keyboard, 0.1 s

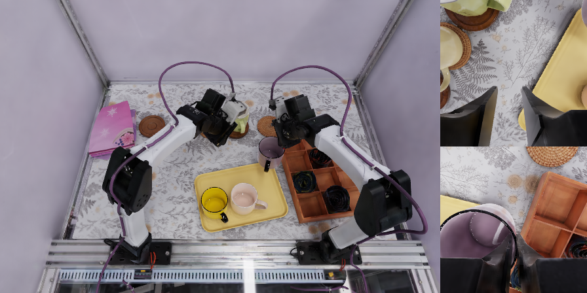R 202 827 518, -25 83 50, 89 -1 46, 6. L -2 834 540, 45 82 36, 61 1 -79, 31. Camera 976, -1 86 52, 100 1 0

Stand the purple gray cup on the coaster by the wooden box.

R> d2 w9 x6 L> d5 s9 e1
